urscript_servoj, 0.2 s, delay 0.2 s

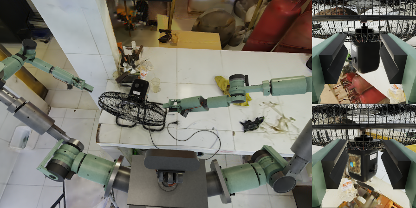R joints 53 59 -28 -118 115 13 -78, 301 1 434, 16 78 -61, -2 62 78, 37. L joints -71 34 -83 83 -18 92 -145, 409 432 399, -20 -86 -47, 29 41 -86, 35. Camera -114 37 1235, 47 3 -88, 6 -100 0
servoj([0.9192, 1.0261, -0.4970, -2.0562, 2.0110, 0.2215, -1.3670]) # right
rq_move(131) # right
servoj([-1.2383, 0.5912, -1.4530, 1.4429, -0.3171, 1.6047, -2.5229]) # left
rq_move(138) # left

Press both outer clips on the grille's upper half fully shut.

servoj([0.9229, 0.9921, -0.4787, -2.0714, 2.0291, 0.2520, -1.3844]) # right
rq_move(61) # right
servoj([-1.2313, 0.6022, -1.4251, 1.4109, -0.3337, 1.6404, -2.5130]) # left
rq_move(62) # left
